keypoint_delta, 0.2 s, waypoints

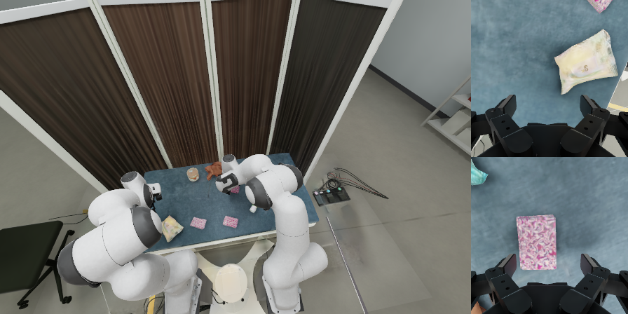R -47 1110 658, 1 100 0, -22 1 -98, 85. L -485 997 457, -1 100 0, 42 0 -91, 85. Camera 1151, -1 76 65, 100 1 0

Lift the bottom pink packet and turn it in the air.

R497523518495502500500500499 L500500500498500505502500496
